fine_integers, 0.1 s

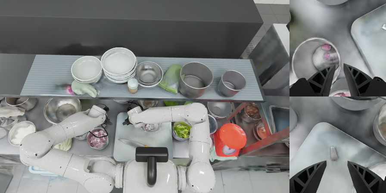R 378 111 99, 31 17 -93, 51 -86 1, 42. L 367 296 116, 29 2 -96, -42 -90 -14, 26. Camera -81 35 1244, 49 0 -87, 2 -100 2
37799,11072,9945,-29010,-7967,-5363,4221,36702,29618,11573,-29500,6790,-4346,2595

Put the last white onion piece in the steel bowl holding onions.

37897,11817,8904,-29112,-7790,-5126,4242,36724,29638,11579,-29500,6799,-4326,2632
